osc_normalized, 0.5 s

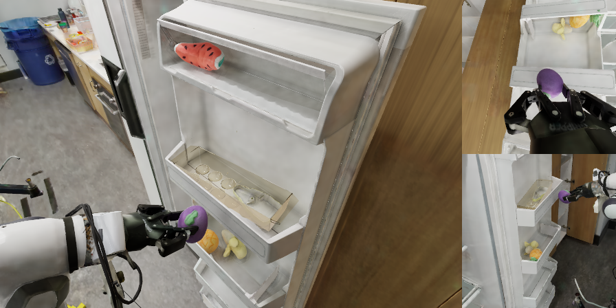R 575 -75 407, 86 -8 -50, 5 100 -9, 52. Camera 438 -421 915, 47 60 -65, 77 -64 -3

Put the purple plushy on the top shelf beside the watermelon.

[0.098, 0.113, 0.735, 0.052, -0.102, 0.071, 0.72]
